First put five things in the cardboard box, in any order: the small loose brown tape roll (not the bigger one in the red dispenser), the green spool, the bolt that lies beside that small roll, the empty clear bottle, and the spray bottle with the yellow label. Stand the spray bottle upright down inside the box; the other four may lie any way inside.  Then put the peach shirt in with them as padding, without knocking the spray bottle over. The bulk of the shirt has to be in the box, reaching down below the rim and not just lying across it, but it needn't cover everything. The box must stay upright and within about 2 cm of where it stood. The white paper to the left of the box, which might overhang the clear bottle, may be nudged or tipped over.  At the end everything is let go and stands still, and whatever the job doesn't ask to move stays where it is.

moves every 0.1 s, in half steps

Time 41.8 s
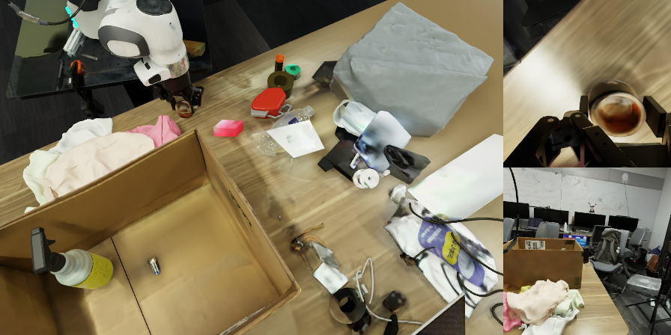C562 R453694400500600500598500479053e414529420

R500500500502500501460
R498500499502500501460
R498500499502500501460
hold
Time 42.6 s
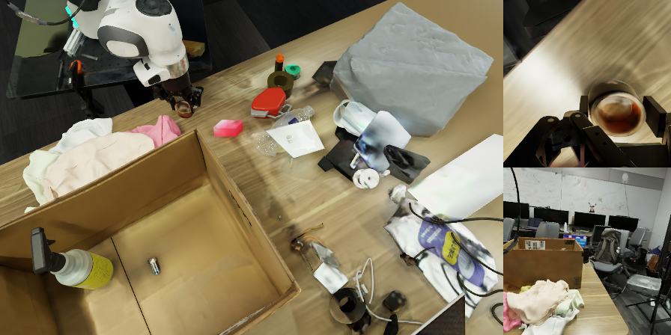C562 R453694400500600501598500479053e412528420

R502440501
R499390497498496499490
R493350496496492501490
R485320489496486501490
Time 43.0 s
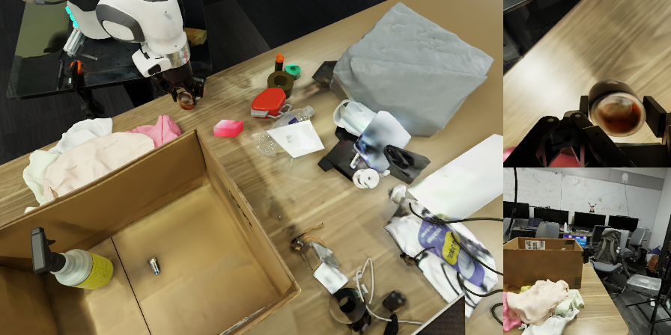C562 R456681400501600503598499480053e403521428

R476308484492482504490
R472306470491478503490e476422755
R477304456490474505490e486448749
R485304432489472503490e487470704
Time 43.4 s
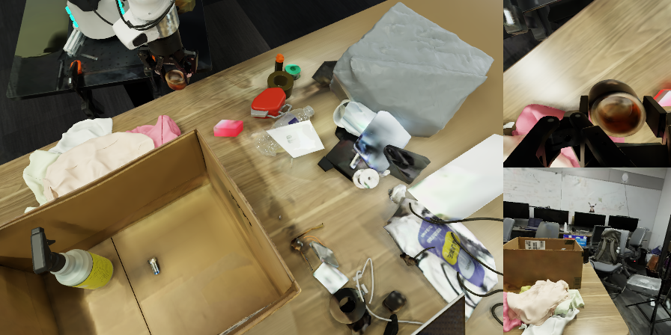C562 R454655396500600504600501490053e397510455

R496310412487472500490
R505332386490472499490
R509352366495472496490
R513384342499474496490
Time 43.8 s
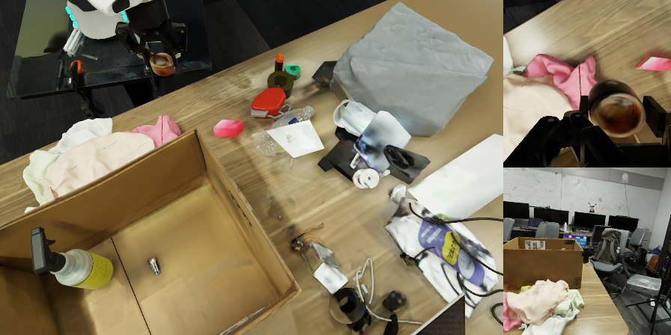C562 R453630383499600499600501506053e396508470

R513406321501474498490
R515438305501476498490
R518460295503478499490
R520484288503480497490
